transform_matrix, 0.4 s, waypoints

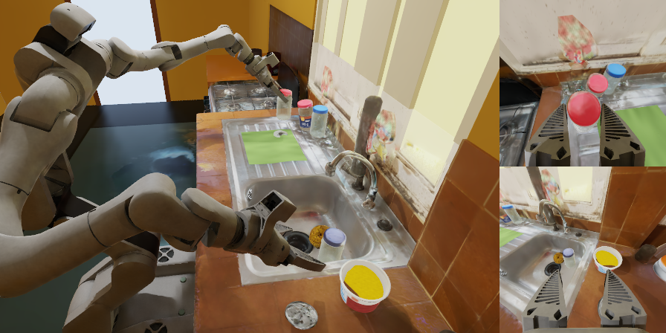R 526 -391 299, 70 29 -66, 38 -93 0, 110. L 695 530 308, 69 -8 -72, -13 -99 0, 83. Camera 335 -846 858, 11 82 -56, 99 -14 0
right matrix: 0.610 0.376 0.697 0.526 0.245 -0.926 0.286 -0.391 0.753 -0.004 -0.658 0.299; gripper: 0.110
left matrix: 0.716 -0.127 0.687 0.695 -0.094 -0.992 -0.085 0.530 0.692 -0.004 -0.722 0.308; gripper: 0.083

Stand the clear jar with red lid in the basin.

right matrix: 0.611 0.378 0.695 0.526 0.245 -0.926 0.287 -0.391 0.752 -0.005 -0.659 0.299; gripper: 0.111
left matrix: 0.627 -0.379 0.680 0.670 -0.264 -0.925 -0.272 0.376 0.733 -0.009 -0.680 0.325; gripper: 0.043
